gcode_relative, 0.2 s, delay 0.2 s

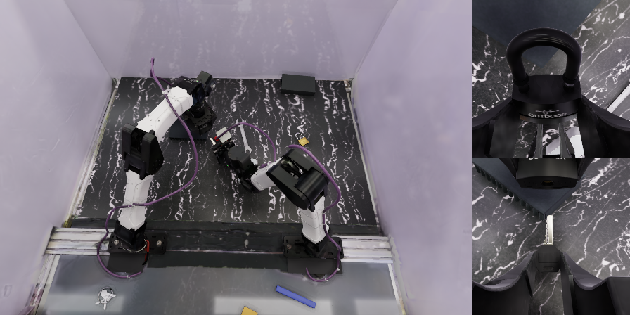R 362 44 62, 77 59 -23, 62 -79 5, 25. L 430 101 96, 24 10 -97, 61 -79 7, 55. Camera -130 -46 929, 46 1 -89, 2 -100 0

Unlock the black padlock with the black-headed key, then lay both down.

T1 G91 G1 X-10.4 Y22.8 Z-2.2 A-1.8 B1.4 C5.7 S0.0
T2 G91 G1 X-4.7 Y19.8 Z17.7 A-1.4 B1.6 C1.0 S12.8
